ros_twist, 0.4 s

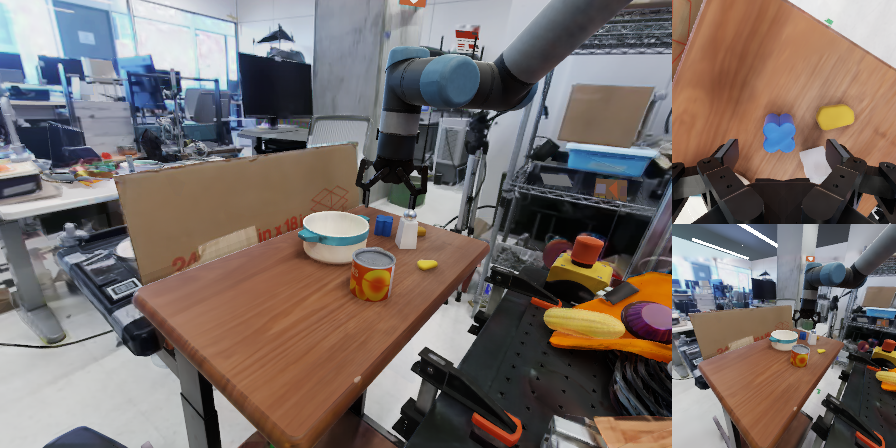R 612 -165 59, 0 0 -100, -85 -53 0, 85. Camera 256 416 282, 60 -70 -38, -74 -67 7

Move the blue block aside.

twist: {linear: {x: 0.012, y: -0.003, z: -0.040}, angular: {x: 0.00, y: 0.00, z: 0.00}}
gripper: {position: 0.058}
